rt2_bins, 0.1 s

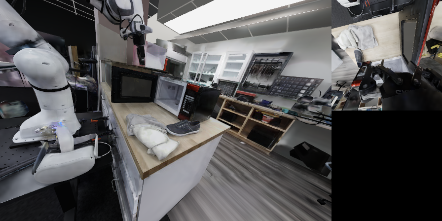R 3 -428 340, -2 -23 -97, 97 -26 4, 88. Camera -663 -128 317, 69 -62 -36, -60 -78 19

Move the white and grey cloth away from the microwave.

0 121 131 122 131 124 120 1
